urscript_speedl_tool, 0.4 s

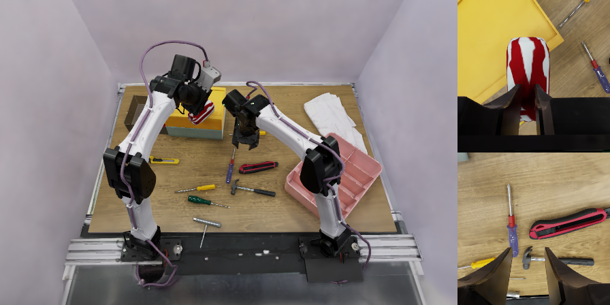R 58 838 513, 1 95 30, 99 4 -13, 39. L -99 734 602, 38 77 51, 74 8 -67, 13. Camera 961, 0 87 50, 100 0 0

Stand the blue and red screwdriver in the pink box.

speedl(in_tool([-0.015, -0.074, 0.061, 0.00, -0.12, 0.03]), a=5) # right
rq_move(141) # right
speedl(in_tool([-0.043, -0.132, -0.022, 0.20, -0.05, -0.18]), a=5) # left
rq_move(255) # left
